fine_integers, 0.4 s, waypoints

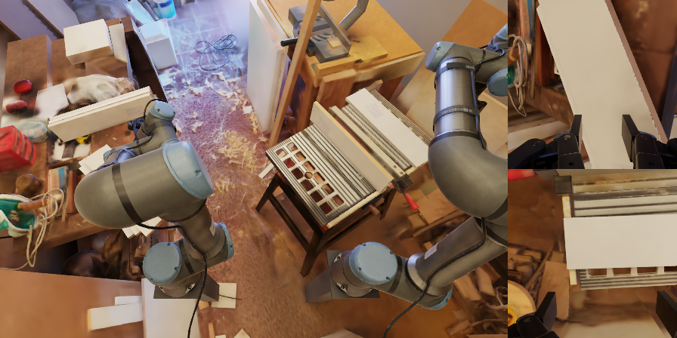R 495 -640 278, -1 0 -100, 87 50 0, 87. L 366 510 126, -25 60 -76, 29 -70 -65, 37. Camera -151 26 1063, 48 1 -88, 0 -100 -1
49534,-63959,27812,-15717,-27136,12,8715,36593,50959,12637,-23924,-4782,1828,3736

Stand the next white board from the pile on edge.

49526,-63959,27797,-15724,-27139,15,8727,40489,47669,11962,-20255,-8319,4502,3815
